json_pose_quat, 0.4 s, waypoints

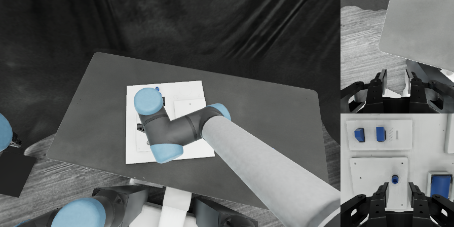R 327 118 71, 0 0 -100, 26 -97 0, 30. L 164 506 268, 0 0 -100, 26 -96 0, 29. Camera 143 26 758, 37 7 -93, 18 -98 0
{"right": {"position": [0.327, 0.118, 0.071], "rotation": [0.001, 0.992, 0.130, 0.000], "gripper": 0.030}, "left": {"position": [0.164, 0.506, 0.268], "rotation": [0.001, -0.991, -0.133, 0.002], "gripper": 0.029}}

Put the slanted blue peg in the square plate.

{"right": {"position": [0.389, -0.014, 0.090], "rotation": [-0.001, 0.992, 0.130, 0.003]}, "left": {"rotation": [0.002, -0.991, -0.133, 0.002]}}
